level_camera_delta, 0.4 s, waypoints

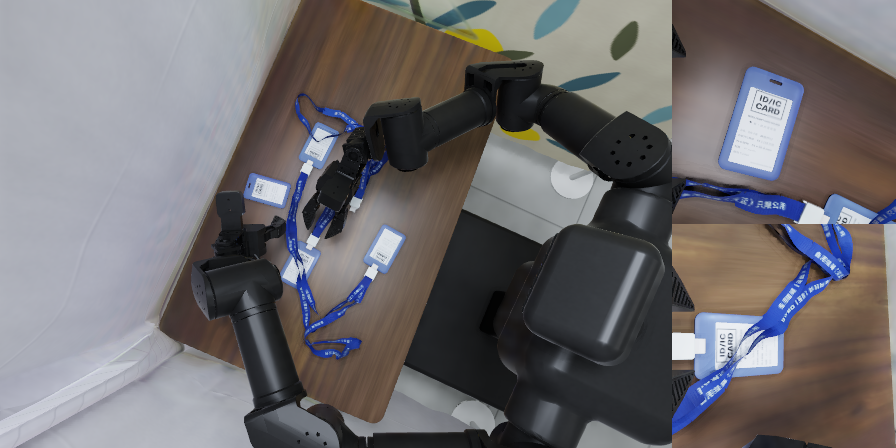R -42 1031 98, -31 75 -59, -89 0 46, 41. L -186 1021 113, 0 93 37, 100 -1 3, 82. Camera 1110, 0 99 10, 100 0 0

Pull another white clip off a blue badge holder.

R492498493499500501501 L497498494500508501501
